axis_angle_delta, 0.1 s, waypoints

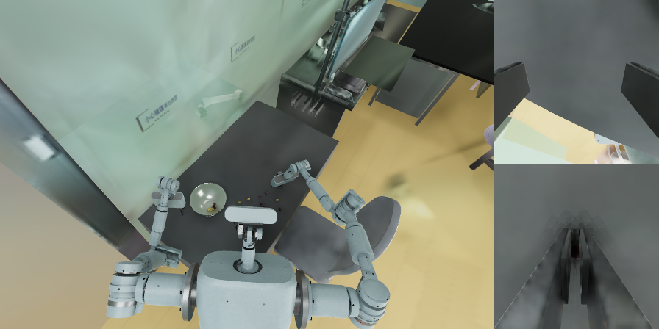R 714 -177 18, 24 12 -96, 44 -90 0, 6. L 443 415 110, -4 0 -100, 1 -100 0, 88. Camera -125 16 1444, 56 1 -83, 6 -100 3

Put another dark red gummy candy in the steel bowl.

right position: -2.3 4.2 3.9; rotation: -0.30 -0.95 0.04 0.5; gripper: 0.0
left position: 0.0 0.0 0.0; gripper: 8.8
